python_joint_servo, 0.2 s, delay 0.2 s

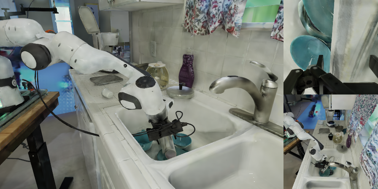R joints -22 85 11 -41 16 137 -125, 805 -177 -132, 31 28 -91, -94 -2 -33, 76. Camera 675 -878 367, 2 93 -36, 100 -2 0
arm.servo_j([-0.381, 1.491, 0.195, -0.719, 0.273, 2.386, -2.185])
arm.gripper.move(0.076)

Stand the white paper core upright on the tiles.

arm.servo_j([-0.374, 1.491, 0.193, -0.723, 0.275, 2.394, -2.178])
arm.gripper.move(0.023)
